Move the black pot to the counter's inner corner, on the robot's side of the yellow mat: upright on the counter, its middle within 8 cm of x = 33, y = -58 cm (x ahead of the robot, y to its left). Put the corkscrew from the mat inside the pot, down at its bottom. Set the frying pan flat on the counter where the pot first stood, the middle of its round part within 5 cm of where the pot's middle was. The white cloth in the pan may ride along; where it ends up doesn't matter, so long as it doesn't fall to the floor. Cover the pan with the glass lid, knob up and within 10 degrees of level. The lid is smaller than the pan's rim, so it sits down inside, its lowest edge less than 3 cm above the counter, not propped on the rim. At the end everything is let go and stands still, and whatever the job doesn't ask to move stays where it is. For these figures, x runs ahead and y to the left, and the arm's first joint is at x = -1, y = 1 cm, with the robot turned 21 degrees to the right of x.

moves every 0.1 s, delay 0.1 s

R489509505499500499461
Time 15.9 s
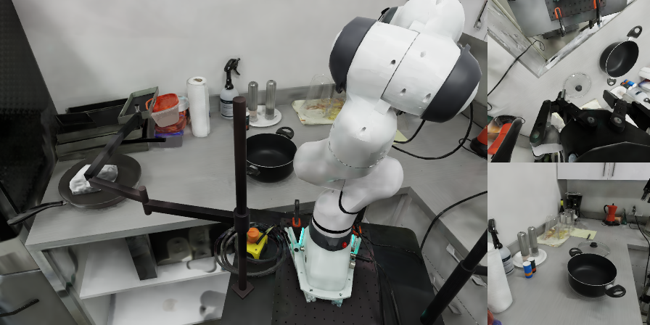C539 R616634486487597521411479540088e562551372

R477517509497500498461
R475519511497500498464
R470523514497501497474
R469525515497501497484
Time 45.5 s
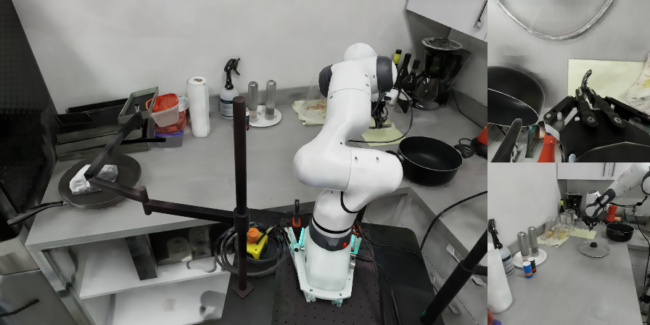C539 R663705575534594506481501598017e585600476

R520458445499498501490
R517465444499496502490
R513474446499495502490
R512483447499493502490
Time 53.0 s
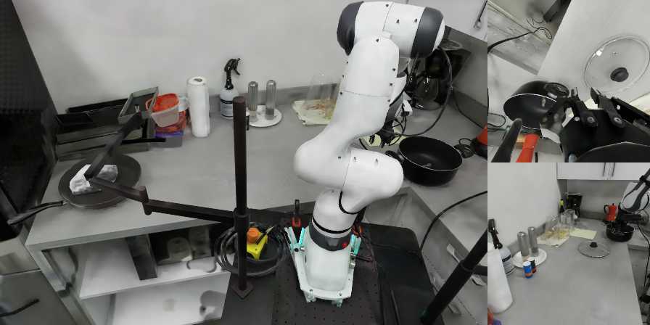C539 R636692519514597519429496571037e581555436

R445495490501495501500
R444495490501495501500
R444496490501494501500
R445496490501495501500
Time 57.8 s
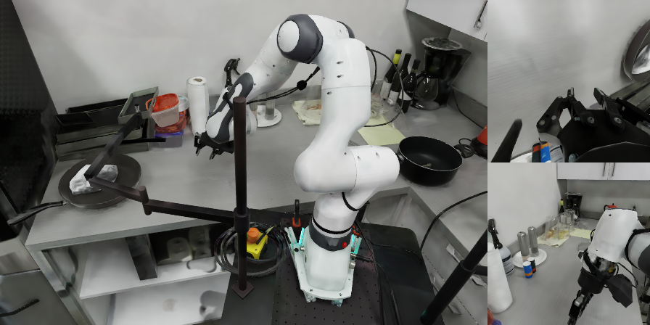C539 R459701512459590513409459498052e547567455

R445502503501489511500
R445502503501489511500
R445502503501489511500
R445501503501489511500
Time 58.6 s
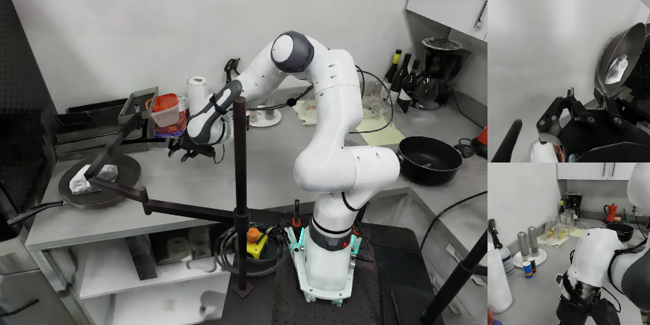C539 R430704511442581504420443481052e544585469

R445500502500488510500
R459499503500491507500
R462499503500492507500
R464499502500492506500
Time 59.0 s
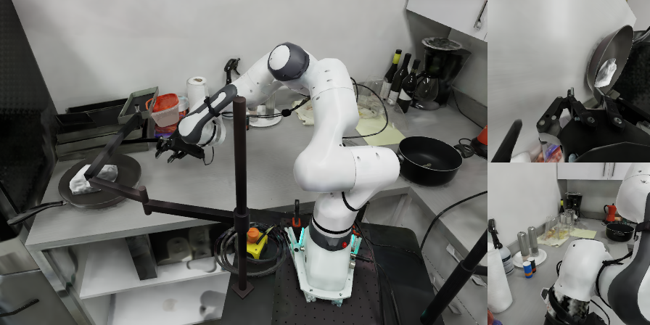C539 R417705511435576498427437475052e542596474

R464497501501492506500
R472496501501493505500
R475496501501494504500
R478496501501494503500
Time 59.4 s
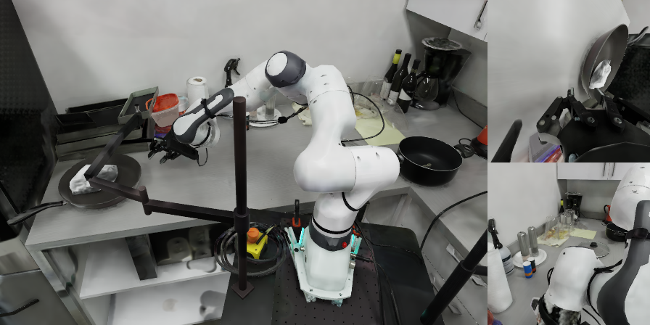C539 R409706511431573495431433471052e540603476

R479495502501494503500
R480495501501495503500
R481495501501495503500
R483495500501496502500
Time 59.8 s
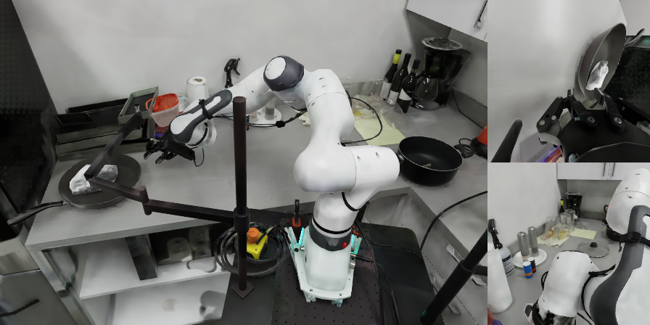C539 R405706512430571492434431469052e539607477

R483495500501496502500
R484494501501496502500
R487493501501496502500
R490493501501496501500
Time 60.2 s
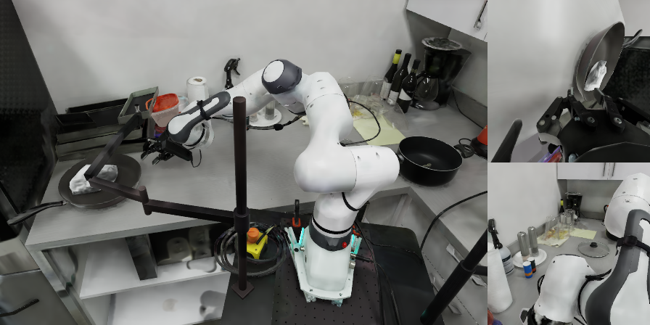C539 R402706511428569491436430468052e538610477

R493493501501497500500
R494493501501497500500
R494493500
R495493499
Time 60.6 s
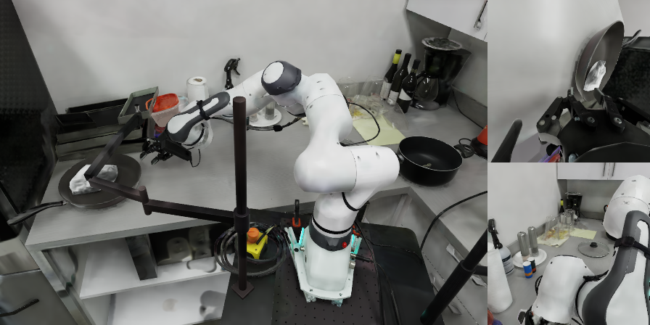C539 R401706512428569490437429468052e538611477

R496494500
R498496500
hold
hold
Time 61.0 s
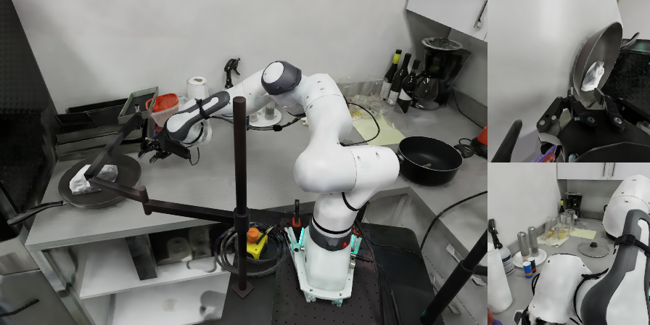C539 R399705512428569489438430465052e537611477

hold
hold
hold
hold
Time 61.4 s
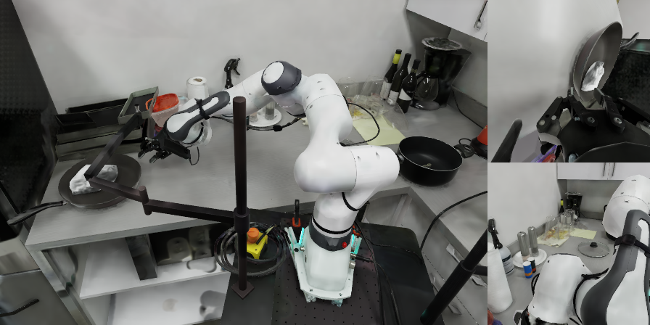C539 R399705512428569489438430465052e537612477

hold
R492506500
R484512501501500499500
R474522501502500498500
R467530502503500496500
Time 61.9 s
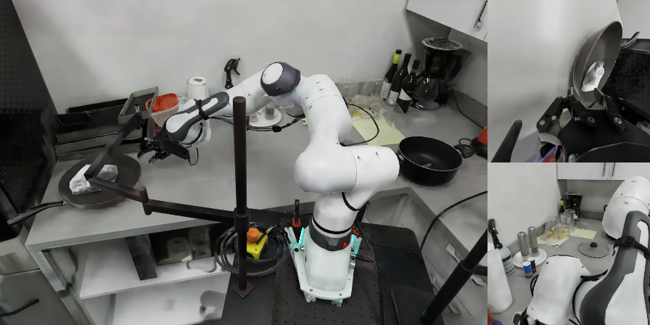C539 R398706511428569489438430466052e535613477

R466537502504501494490
R467539504505501493490
R472535505505501494493
R476530507505501495500
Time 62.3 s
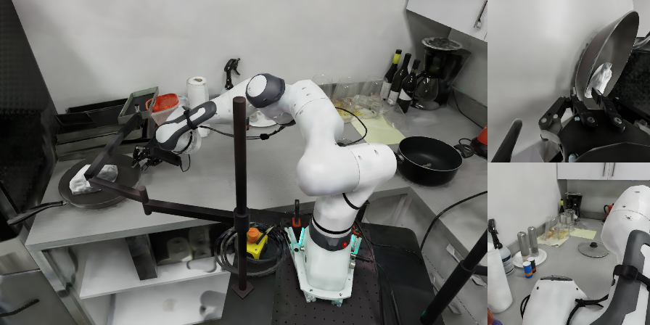C539 R389716510432573490434434464041e525619473

R483521508504501497477
R488515509503501498477
R493509509502501499481
R496506508501501499491
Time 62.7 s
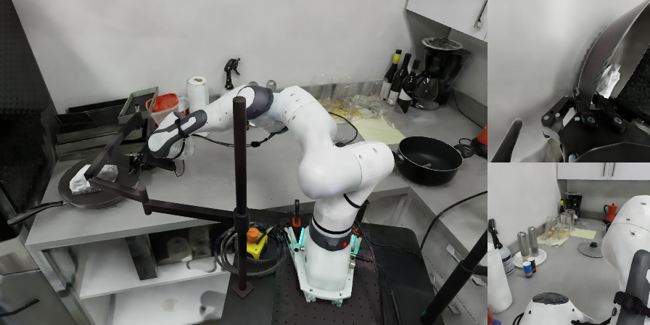C539 R385722510434575492432437463024e518624469

R497503505
R497502503
R497501502
R498502502
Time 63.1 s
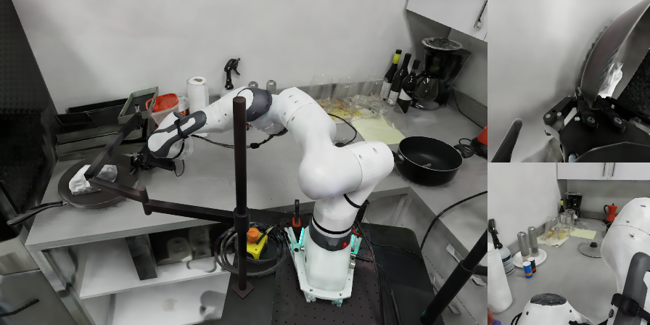C539 R384722511434575493432437463019e517626469

R498502502
R499502501
R500501501500500500481
R500500500500500500481
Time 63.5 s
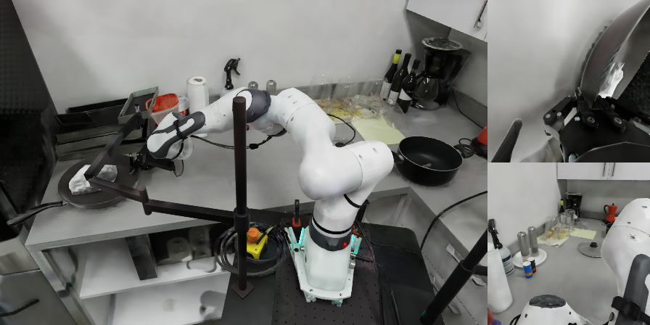C539 R384723512435575493432438462017e517626468

R501500500500500500484
R500499500500500500487
R500499500500500500487
R500499499500500500487
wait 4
R501495500
R502492500499500501490
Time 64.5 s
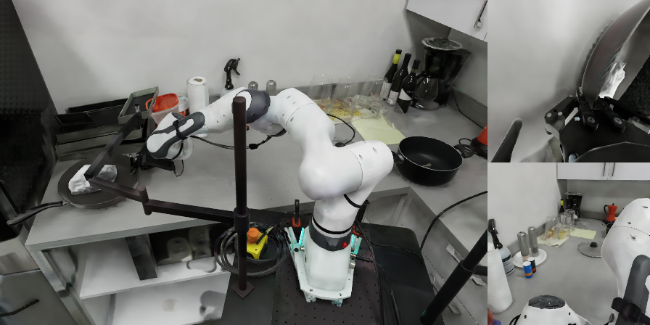C539 R384723512435576493431438462013e516626468

R506479501499500502490
R510467501498500503490
R510467501498500503490
R507467500498500503490
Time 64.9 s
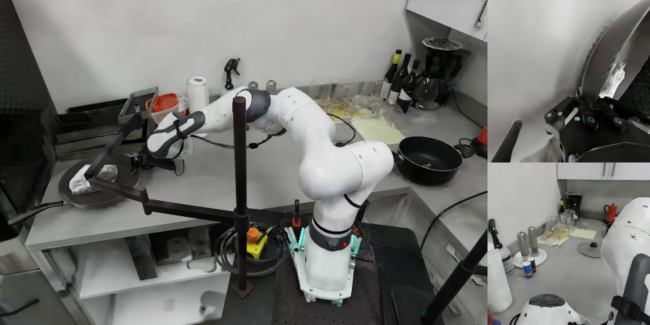C539 R385723512436576493431438462013e517625468

R502468498499500504490
R498470495499500504490
R496472494499500504490
R495472495499500504490
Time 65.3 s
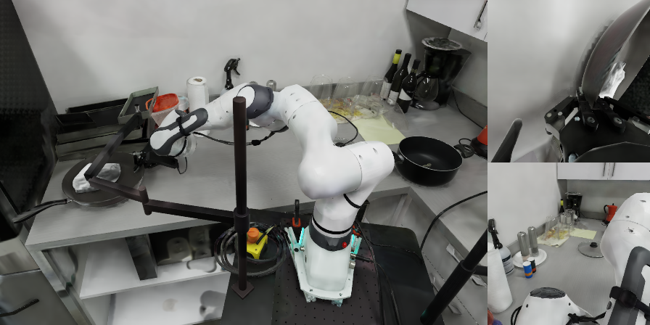C539 R387722513436576493431439462013e519623470

R495474496499500504490
R498481497499500503490
R500492498
hold
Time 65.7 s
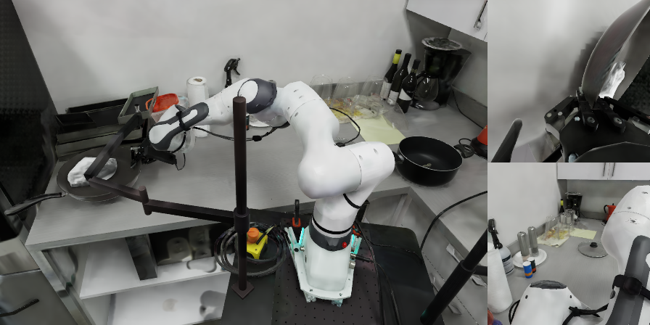C539 R386714512433574492433436463013e520619470

R501506500
R499506500
R498504502
R497503503
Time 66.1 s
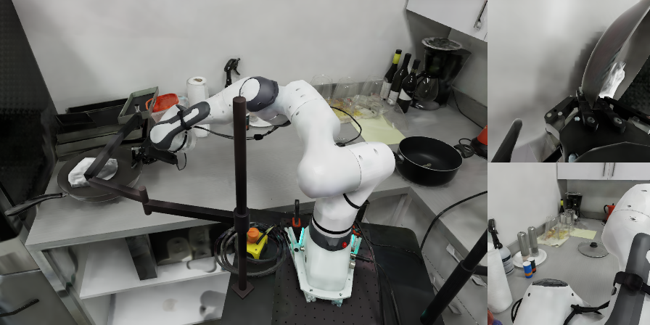C539 R387714511434574492433436462013e521618471

R497502504
R497502503
R497502503
R497502503
R497502503
R497501503
R497500501
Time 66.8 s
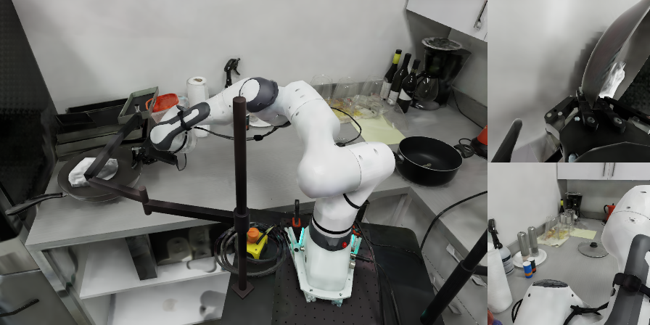C539 R387715512433574492433436463013e521619471

R498500500
hold
hold
hold
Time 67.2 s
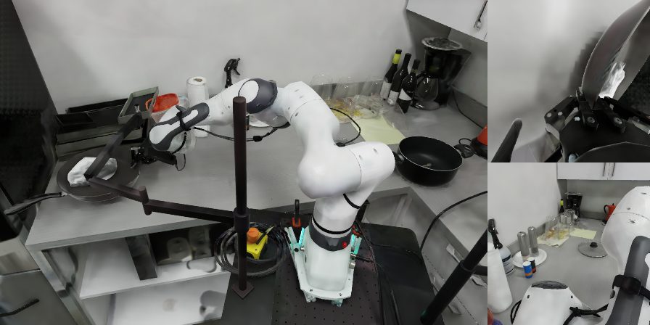C539 R386715512433574492433435463013e521620471

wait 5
R510499501
R520498504
R535497506
R547495507500500499490
R554492505
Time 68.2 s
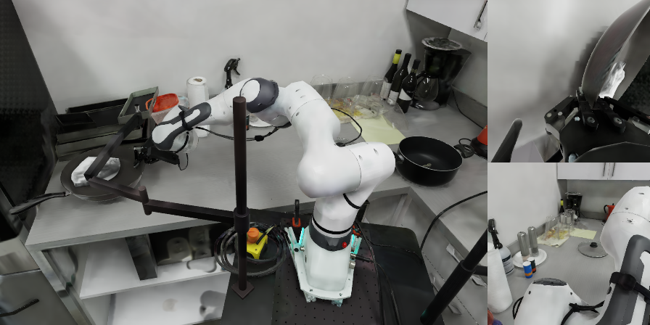C539 R390716515433574493433436463013e523619472

R557489501499499498490
R558487497
R556486494
R557487492500499499490
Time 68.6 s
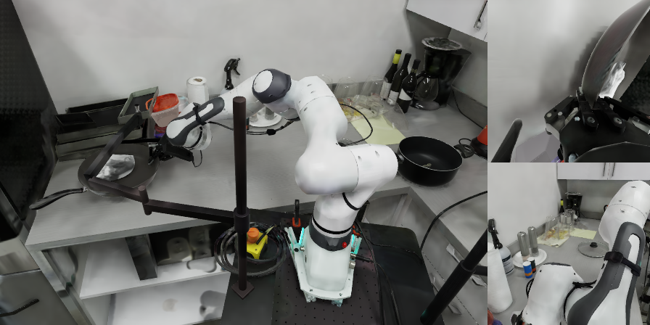C539 R404716520434575494432437463013e533615476

R557488491500500499490
R557490490
R557490489499501499490
R557490489499502499490
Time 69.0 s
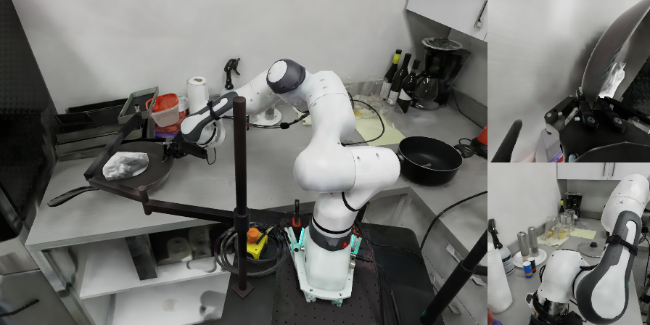C539 R418715523434575495431437464013e544609479

R556490488499503499490
R556490488500503499490
R557490487500503499490
R556491487499503499490
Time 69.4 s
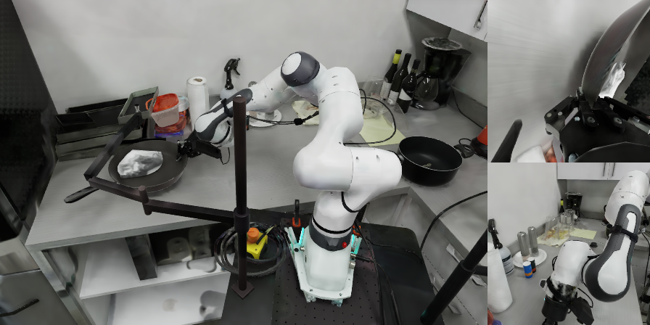C539 R433715524435576497429438467013e555604480

R556491487499503500490
R556490487499503500490
R554490488500503500490
R554490487500503500490
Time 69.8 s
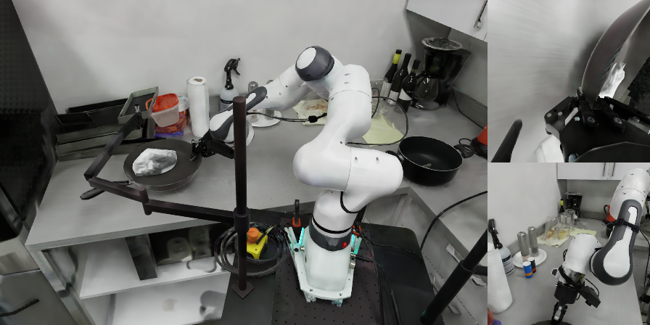C539 R448715525435576500428438470013e566601479

R554490487500503500490
R552490486499503500490
R552490487499503500490
R552490487499503500490
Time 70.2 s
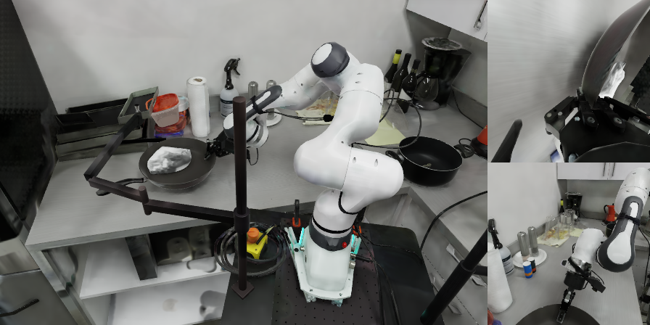C539 R463715527435576503426438473013e577598477

R551490487500503500490
R550490487500503500490
R550490486500503500490
R548490486500503500490
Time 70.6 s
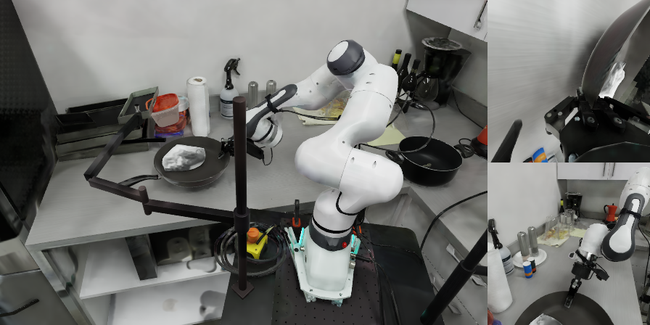C539 R478715528435576506425438477013e587596474

R548490486500503500490
R548490486500503500490
R547490486
R547491486500502500490
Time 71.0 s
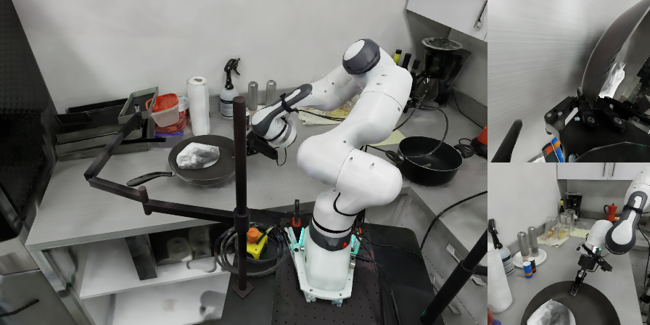C539 R493715529436576509424438480013e597594469

R547491485499502500490
R545491484499502500490
R545491483498501500490
R545492483498501500490
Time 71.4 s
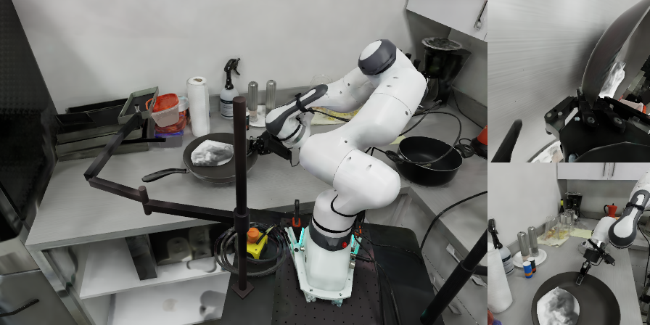C539 R508714531437576514423439484013e607593463

R544492483498501500490
R544492483498501500490
R543492483498501500490
R541492483
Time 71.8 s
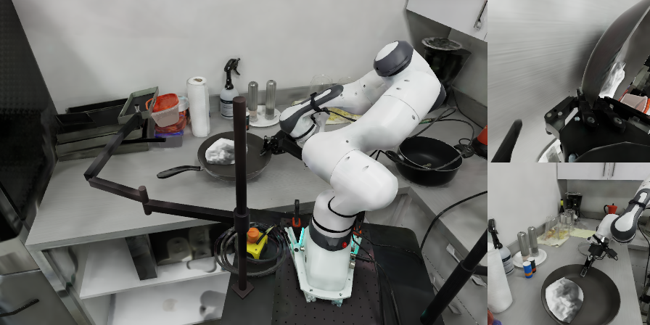C539 R524714532438576517422439487013e615593456

R541493484498501500490
R541493484
R540493484498501500490
R540493484497501501490
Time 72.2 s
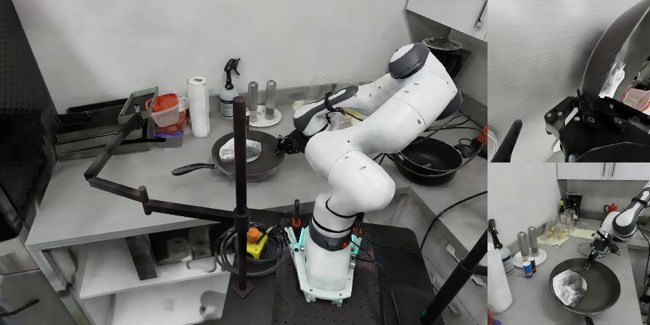C539 R539714533439577520421439490013e621592448

R540494485497501501490
R537494486497501501490
R525494487
R517500488
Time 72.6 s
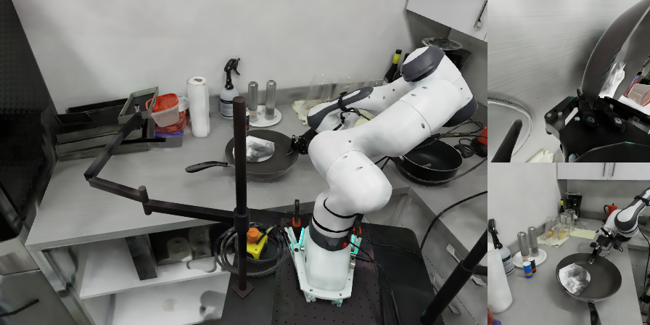C539 R553714533440577522421440494013e626592441

R510504488498498501490
R507508488
R505508488498498501490
R501511488497498501490
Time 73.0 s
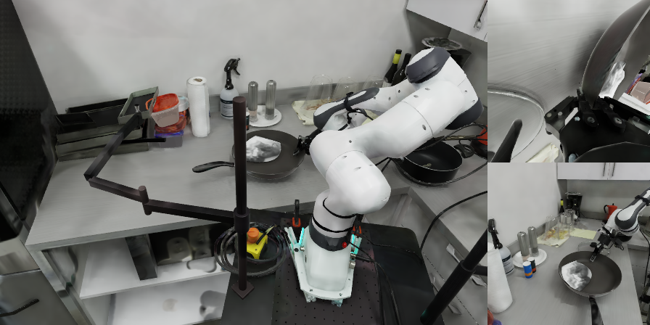C539 R559715533441577523420441494013e628592439

R497511488497498502490
R494512488498498502490
R492512489498498502490
R491512490498498502490
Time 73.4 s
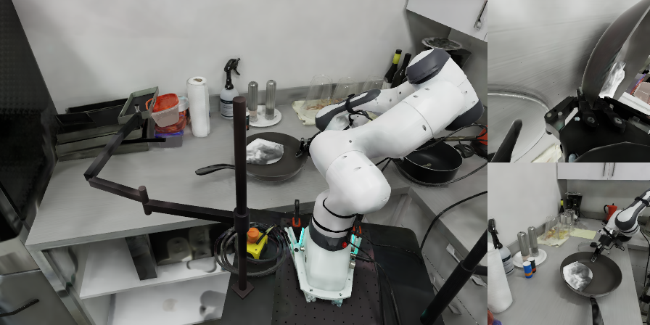C539 R561717532442578523419441495013e628593439

R490511492498498502490
R490510493499498502490
R490508493499498502490
R491506492
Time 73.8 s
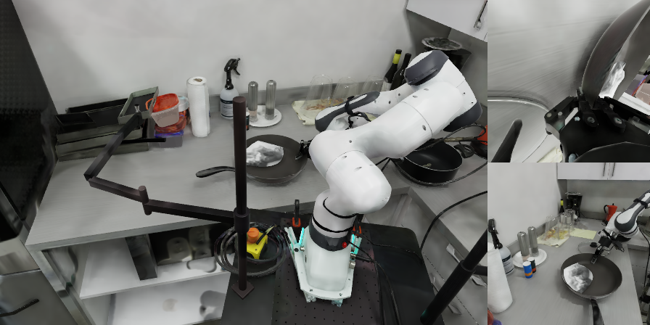C539 R561720532442578522419441495013e628594440

R491505492499498502514
R491504492499498502513
R491503492499498502513
R492504490499498501505
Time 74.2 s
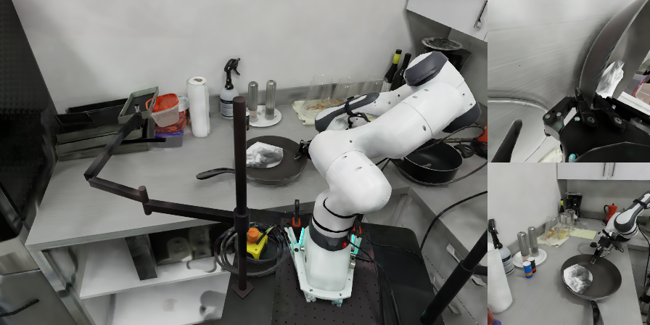C539 R561720533441578522420441495024e629595440

R494504490
R495504490
R497503491
R499503492
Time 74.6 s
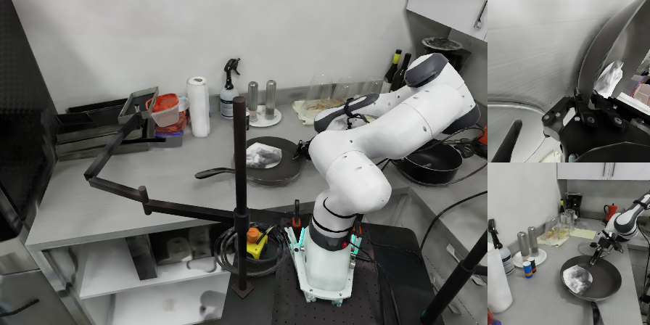C539 R559721532440577522420440494026e629596440

R501502494
R502501496
R502500498
R502500499
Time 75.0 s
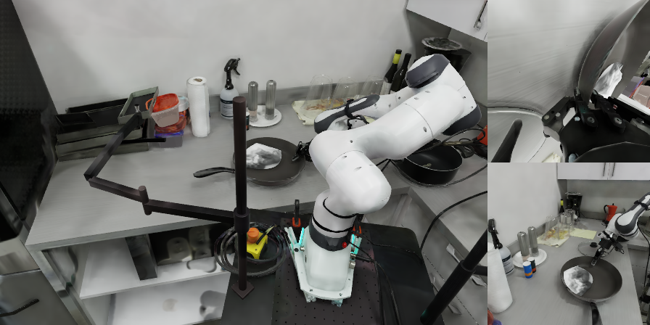C539 R559721530440577521421439494026e630596440

R502500499
R502500499
R502500499
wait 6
R507492498
R512483497
R522466493500501500511
R529450491500501501511
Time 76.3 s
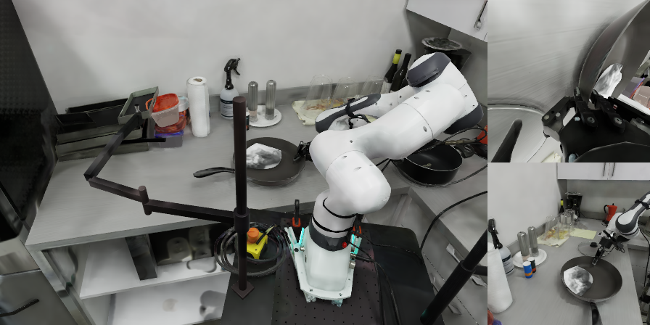C539 R561720530440578520420440494028e629594437

R540447494500497495540
R547450499499494490540
R547466508499490483540
R543479517499486479539
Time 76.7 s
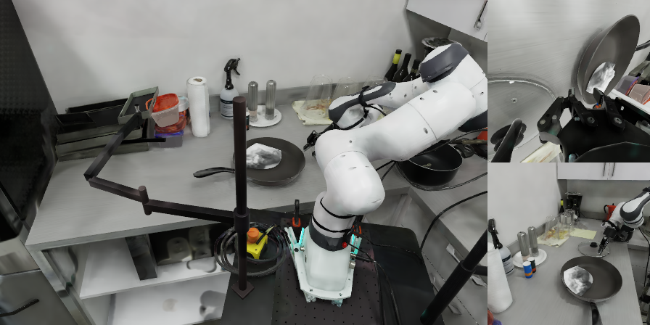C539 R573707528443580518418443493053e629585428

R541487525499484477529
R541491531500483476520
R543494533500483476510
R544495533500483477500
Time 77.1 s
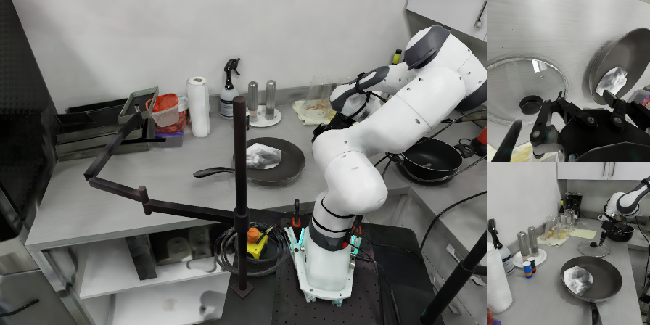C539 R584703531460591509409462482087e619575432

R544495532499484477500
R544496532499484478500
R541499530499485480500
R535501528499487483500
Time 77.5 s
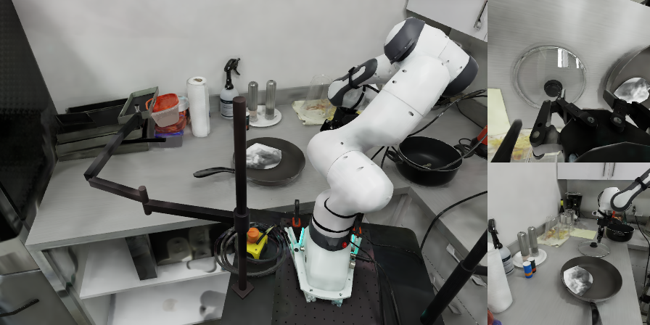C539 R598701538483598503407485468087e611572439

R528504525499489487500
R518506519499492492500
R512510516500495496500
R509513514500496499500
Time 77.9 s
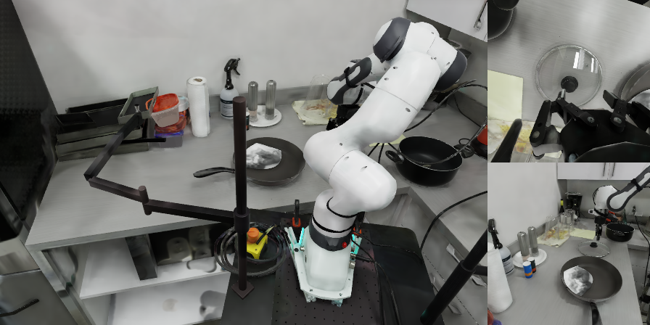C539 R606701543498600501409498459087e607572444

R508515513500497500500
R505516513500497501500
R503518514500497502500
R501519515500497502500
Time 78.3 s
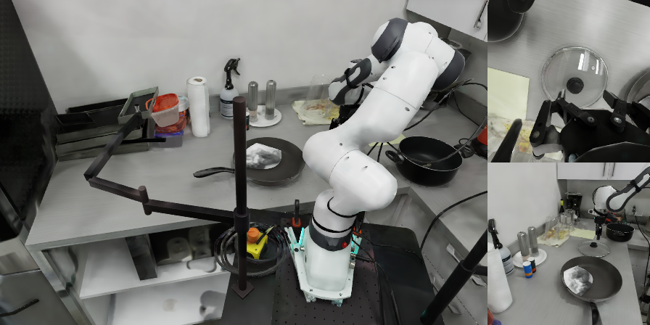C539 R610701544501600500409501459087e607572445

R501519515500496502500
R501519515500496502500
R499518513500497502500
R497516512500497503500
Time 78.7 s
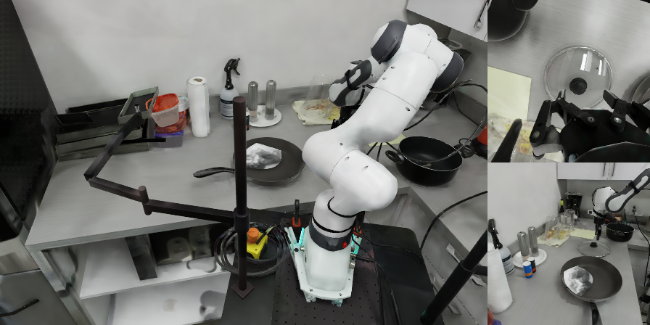C539 R612703545503600500409503458087e607574446

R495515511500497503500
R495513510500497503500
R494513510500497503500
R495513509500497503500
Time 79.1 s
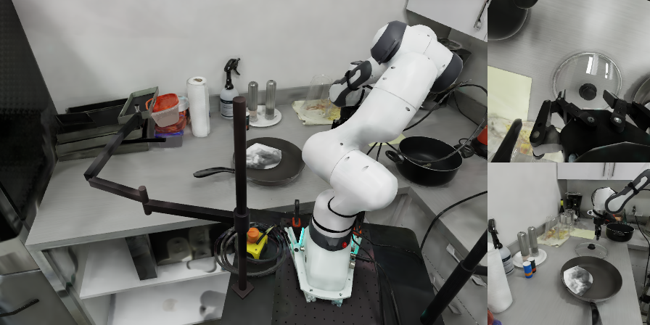C539 R613703546503600500409503458087e608575447

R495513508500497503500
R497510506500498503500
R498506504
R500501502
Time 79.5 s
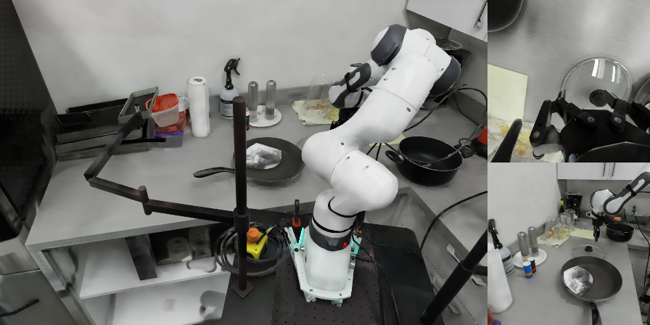C539 R611707548500600500410500456087e609577449

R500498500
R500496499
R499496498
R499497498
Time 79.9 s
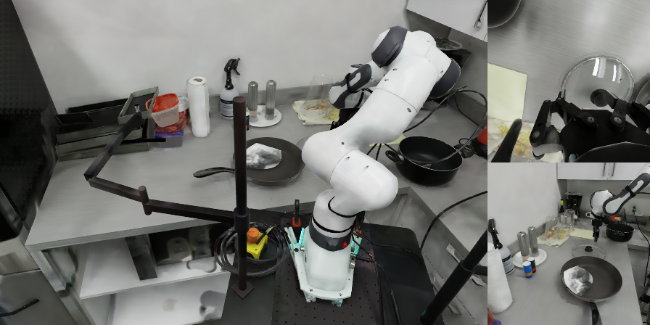C539 R612707549500600500411500455087e609578449

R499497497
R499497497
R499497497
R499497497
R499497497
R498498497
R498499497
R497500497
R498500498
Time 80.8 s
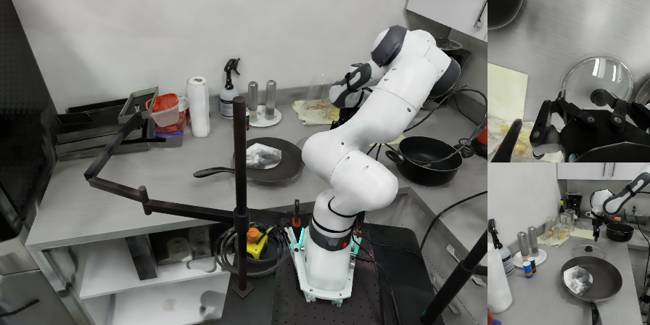C539 R612707548500600500410500456087e609578449

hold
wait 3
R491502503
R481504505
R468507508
